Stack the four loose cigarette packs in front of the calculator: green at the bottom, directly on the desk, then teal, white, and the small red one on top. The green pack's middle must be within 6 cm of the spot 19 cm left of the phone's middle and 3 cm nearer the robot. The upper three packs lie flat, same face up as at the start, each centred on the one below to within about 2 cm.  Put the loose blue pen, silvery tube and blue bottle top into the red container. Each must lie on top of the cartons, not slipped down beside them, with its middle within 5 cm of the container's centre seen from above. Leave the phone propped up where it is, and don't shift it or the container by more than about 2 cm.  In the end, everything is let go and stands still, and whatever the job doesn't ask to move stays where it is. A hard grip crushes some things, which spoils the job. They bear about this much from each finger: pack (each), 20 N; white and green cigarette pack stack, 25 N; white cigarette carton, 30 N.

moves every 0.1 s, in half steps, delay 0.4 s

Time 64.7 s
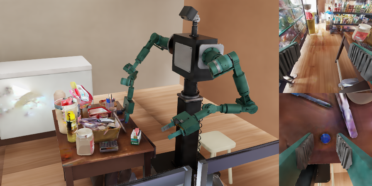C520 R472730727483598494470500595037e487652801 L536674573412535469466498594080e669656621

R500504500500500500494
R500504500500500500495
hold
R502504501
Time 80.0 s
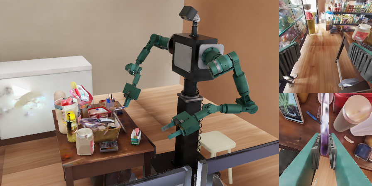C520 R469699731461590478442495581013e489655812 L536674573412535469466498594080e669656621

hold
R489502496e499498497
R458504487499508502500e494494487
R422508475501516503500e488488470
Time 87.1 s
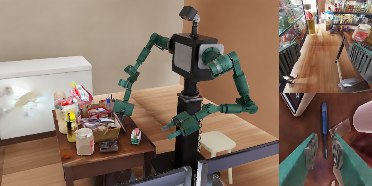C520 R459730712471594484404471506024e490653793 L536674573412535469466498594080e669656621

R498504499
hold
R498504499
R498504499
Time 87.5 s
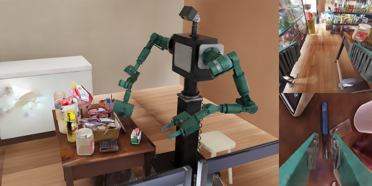C520 R458730712471594484404471506020e491653793 L536674573412535469466498594080e669656621

R498504499
R499504497
hold
R498504499
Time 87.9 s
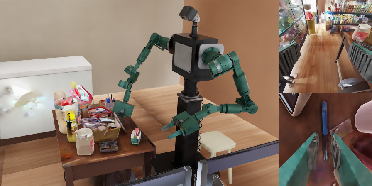C520 R458731712471594484404471506020e491654793 L536674573412535469466498594080e669656621

R498506499
R498504499
hold
R500504500
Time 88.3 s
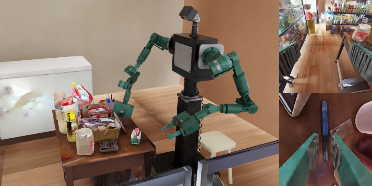C520 R458732711471594484404472506020e491654792 L536674573412535469466498594080e669656621

R500504500
R498504499
R499504497
R499504497
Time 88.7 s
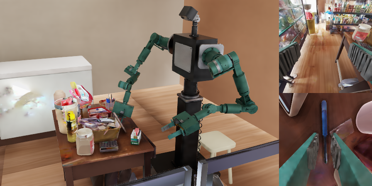C520 R458733711471594484404471506020e491654792 L536674573412535469466498594080e669656621

hold
R500504500
R498504499
R498502499
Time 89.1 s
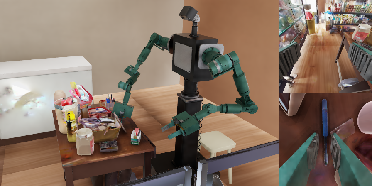C520 R458734711471594484404472506020e491654792 L536674573412535469466498594080e669656621

R498502499
R500500500
R500500500
hold
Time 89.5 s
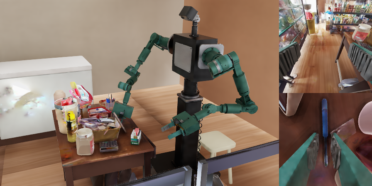C520 R457734711471594484404472506020e492654792 L536674573412535469466498594080e669656621

hold
R499502497500500500495
R500502496500500500495
R501502498500500500493
R498498499500500500494
R500500500500500500495
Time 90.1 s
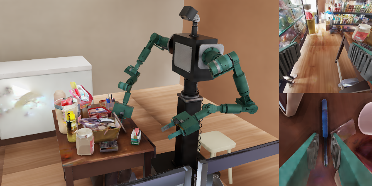C520 R457734711471594484404472506019e492654791 L536674573412535469466498594080e669656621

R500500500500500500495
hold
hold
hold
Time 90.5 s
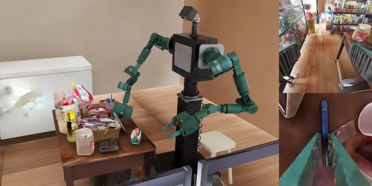C520 R457734711471594484404472506011e492654791 L536674573412535469466498594080e669656621

hold
R502498501
R506496502
R511498504499514497500
R518500504500528496500
R512500502501516498500
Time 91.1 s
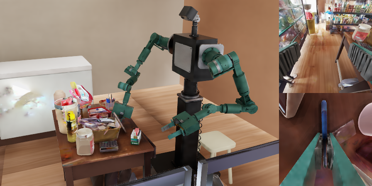C520 R457734710471594484404472506008e492654791 L536674573412535469466498594080e669656621

R510498502499512497500
R513500505499518497500
R516500504499518497500
R511500500499510497500
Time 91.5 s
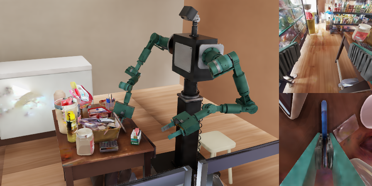C520 R460734711471595487405473517008e494655790 L536674573412535469466498594080e669656621

R506500500499510497500
R510500502500514496500
R510500502500514496500
R506498502499510497500
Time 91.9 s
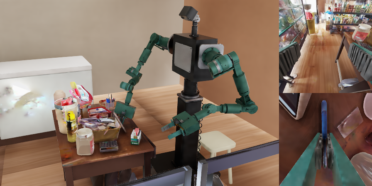C520 R462734712471595489407475528008e496656789 L536674573412535469466498594080e669656621

R506498502498510495500
R508500501498512495500
R508500501498512495500
R508500501498510495500
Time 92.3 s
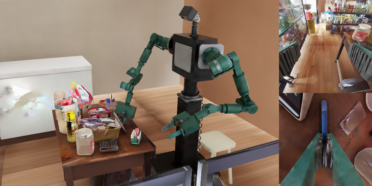C520 R464734712473596491410478537008e497656787 L536674573412535469466498594080e669656621

R506500500498510495500
R506500500498512495500
R506498500498510495500
R506500500496510494500
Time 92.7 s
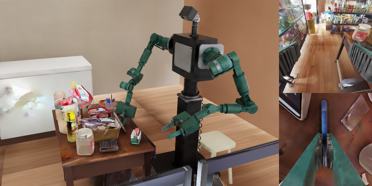C520 R465734713476597492412482545008e498657787 L536674573412535469466498594080e669656621

R504500501497508497500
R504500501497508497500
R506500500496510494500
R506500500496510492500
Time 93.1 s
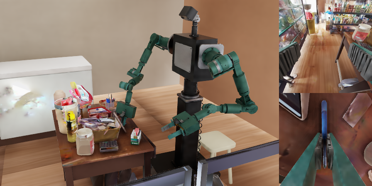C520 R466734713479597492416487552008e499657787 L536674573412535469466498594080e669656621

R504500500496510494500
R504500500496510494500
R506500500494510493500
R506500500494512493500
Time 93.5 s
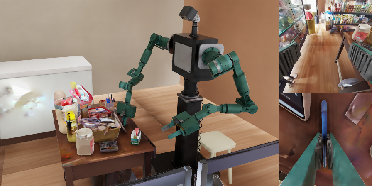C520 R467734712482598490419491558008e499658787 L536674573412535469466498594080e669656621

R504502500496510494500
hold
hold
hold
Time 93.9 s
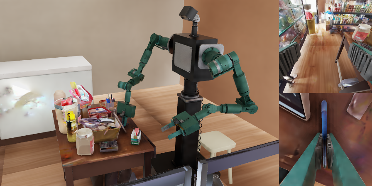C520 R469734713486598488424498565008e500658788 L536674573412535469466498594080e669656621

hold
R500500500500500500509
R499500502500500500509
hold
hold
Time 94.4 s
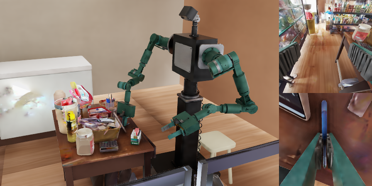C520 R469734712488598487426500567008e500659789 L536674573412535469466498594080e669656621

hold
hold
R496502494
R491506490
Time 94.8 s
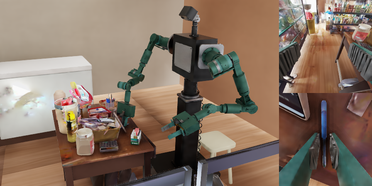C520 R469734713488598487426500567017e500659789 L536674573412535469466498594080e669656621

R493504495500500500495
R497502497500500500495
R500502500500500500495
R500500500500500500495
R500500500500500500495
R500500500500500500495
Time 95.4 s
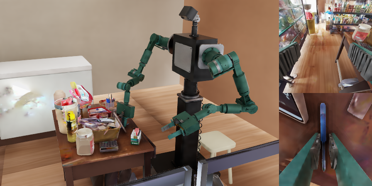C520 R468735712488598487426500567014e500658788 L536674573412535469466498594080e669656621

R500500500500500500495
R500500500500500500495
R500500500500500500507
R500496500
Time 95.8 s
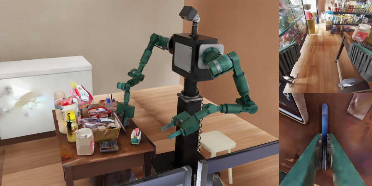C520 R468735712488598487426500567008e500658788 L536674573412535469466498594080e669656621

R500492500
R499460519
R500430540
R486424537502506501500
R474422524501512503500
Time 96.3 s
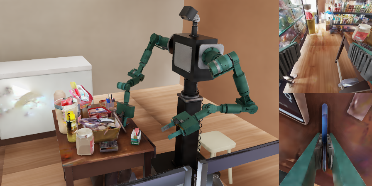C520 R468735711488598486426500567009e500658788 L536674573412535469466498594080e669656621

R462420509499516502500
R455422496497520501500
R452422493499522502500
R452422491499522502500
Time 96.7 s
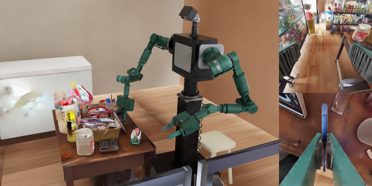C520 R467721718488598487428500569009e496657792 L536674573412535469466498594080e669656621

R452420491497522501500
R452420491499522502500
R472456494500514500500
R493490497
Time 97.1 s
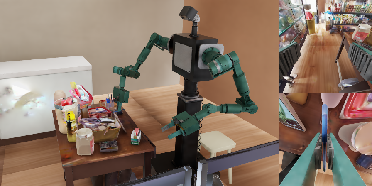C520 R457704718485598489440499580009e490652789 L536674573412535469466498594080e669656621

hold
hold
hold
R491502501e497498501
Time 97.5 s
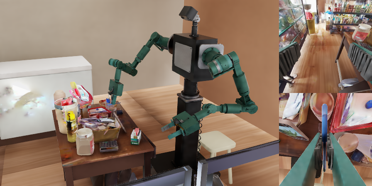C520 R449691716482598490450500587009e485645783 L536674573412535469466498594080e669656621

R465510502500504500500e489490500
R432518505499512502500e478478501
R408520511499516502500e470470500
R399524520499516502500e468464499
R398524526499518502500e468464501
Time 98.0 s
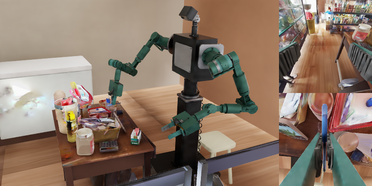C520 R448692717483598491451500587009e484644783 L536674573412535469466498594080e669656621

R410520530499518502500e472464500
R430514527499512502500e478472501
R460510517500508500500e487482500
R485502505e494492498
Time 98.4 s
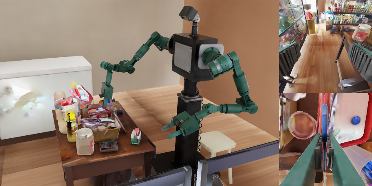C520 R428698720481598492461500592009e479639783 L536674573412535469466498594080e669656621

hold
hold
hold
hold
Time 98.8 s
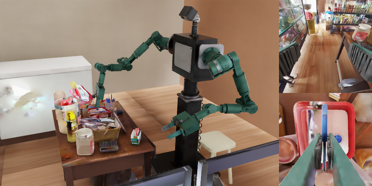C520 R416701725480598494469499595009e475634783 L536674573412535469466498594080e669656621

R500512500
R502524501
R504528501
R502520501
R500516500
R500516500
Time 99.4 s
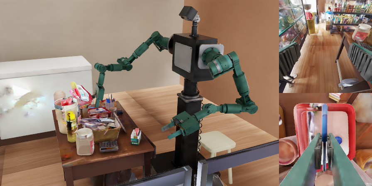C520 R415702725480598494470500595009e475634783 L536674573412535469466498594080e669656621

R500512500
R500508500
R500504500500500500514
R500500500500498500510
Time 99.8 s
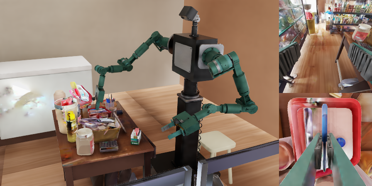C520 R415706725480598494470500595009e475635783 L536674573412535469466498594080e669656621

hold
hold
R500480500
R502462501
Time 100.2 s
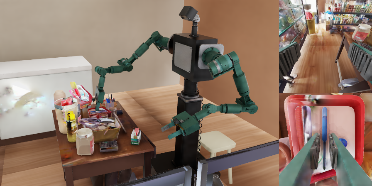C520 R415707725480598494469500595018e476635782 L536674573412535469466498594080e669656621

R505432504500500500516
R510406508500500500516
R535414521499500502523
R560428535500500500515
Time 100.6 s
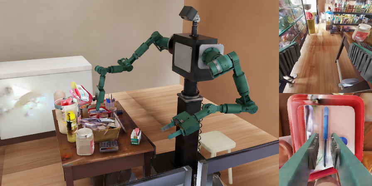C520 R416705725480598494469500595019e475635783 L536674573412535469466498594080e669656621

R569440545501500498522
R567438544500500500515
R568438542502498501522
R566436542502498501516
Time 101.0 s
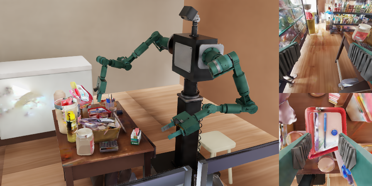C520 R421686727479598493469500595046e473634787 L536674573412535469466498594080e669656621

R536466524500500500507
R507494505
hold
hold
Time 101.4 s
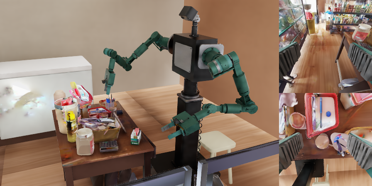C520 R436673737479598493469500595077e473637794 L536674573412535469466498594080e669656621

hold
hold
hold
hold
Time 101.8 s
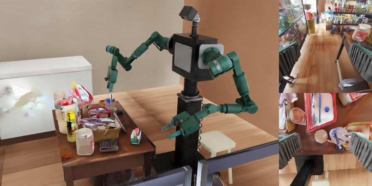C520 R439670739480598494469500595080e473637796 L536674573412535469466498594080e669656621

hold
hold
hold
hold
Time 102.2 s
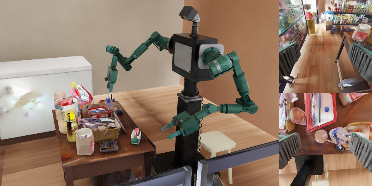C520 R439670739480598494469500595080e473637796 L536674573412535469466498594080e669656621

hold
hold
hold
hold
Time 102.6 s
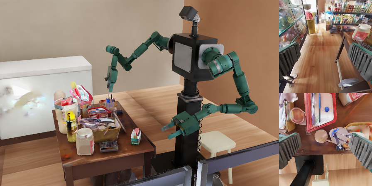C520 R439670739480598494469500595080e473637796 L536674573412535469466498594080e669656621

done
